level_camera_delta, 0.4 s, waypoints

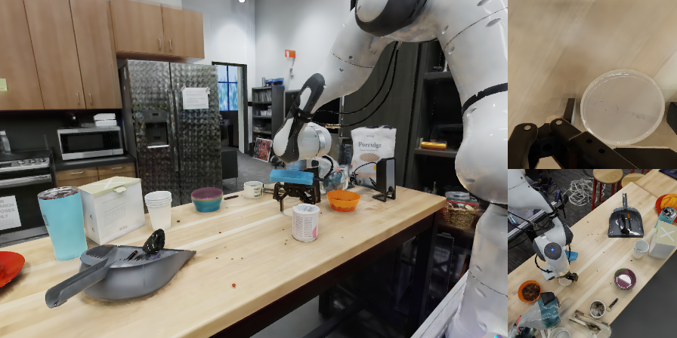R 135 381 870, 0 100 0, -92 0 40, 89. Camera 385, -1 24 97, 100 2 0

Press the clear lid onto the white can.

R499499501500500500471
